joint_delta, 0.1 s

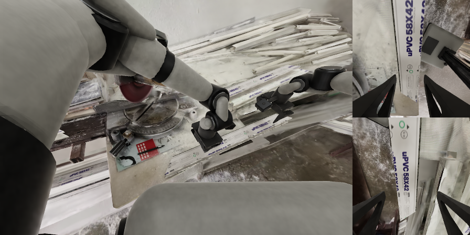R joints -52 69 -53 -89 -15 -15 -68, 504 -359 33, 6 3 -100, 91 41 6, 89. L joints -93 8 -102 -96 109 50 19, 348 -40 21, 6 1 -100, -92 -40 -6, 49. Torso joints 640. Base. Camera 63 61 468, 70 0 -72, -1 -100 -1

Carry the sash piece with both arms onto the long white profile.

R494500488503498501500500 L500500500500500500500502 B500500500
